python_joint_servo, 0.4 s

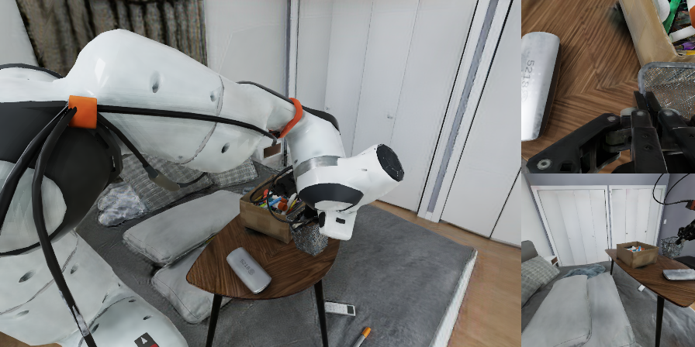R joints 1 -18 -28 -137 36 114 59, 448 -70 147, 22 61 -76, 97 -21 11, 5. Camera -73 -339 590, 72 53 -44, 58 -81 -3
arm.servo_j([0.023, -0.313, -0.487, -2.398, 0.627, 1.982, 1.024])
arm.gripper.move(0.005)

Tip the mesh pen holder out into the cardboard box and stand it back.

arm.servo_j([0.035, -0.172, -0.635, -2.391, 0.863, 1.845, 0.776])
arm.gripper.move(0.000)
